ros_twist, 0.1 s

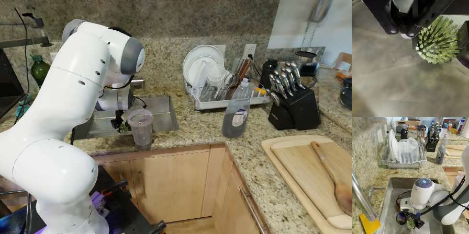R 408 469 39, -5 17 -98, 99 14 -2, 59. Camera 9 -397 739, 57 59 -57, 72 -70 0

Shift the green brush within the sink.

twist: {linear: {x: -0.013, y: -0.020, z: -0.068}, angular: {x: 0.00, y: 0.00, z: 0.00}}
gripper: {position: 0.019}
